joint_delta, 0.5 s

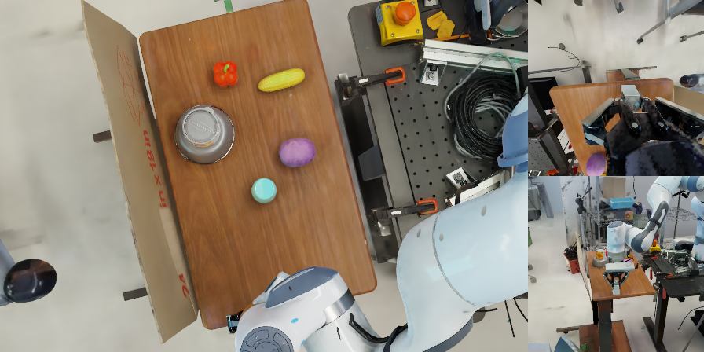R joints 29 44 -6 -96 5 140 111, 616 275 44, 0 0 -100, 100 -1 0, 31. Camera 590 105 1156, -1 -7 -100, -98 18 0

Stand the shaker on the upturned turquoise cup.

R415360506356469514277469
